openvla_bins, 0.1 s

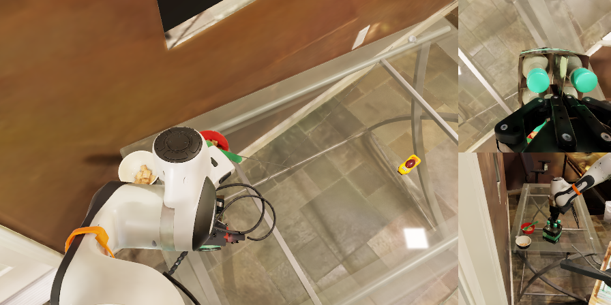R -73 142 819, 1 46 89, -100 -6 4, 3. Camera 958, -1 -45 -89

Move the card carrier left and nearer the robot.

126 129 130 129 127 128 0
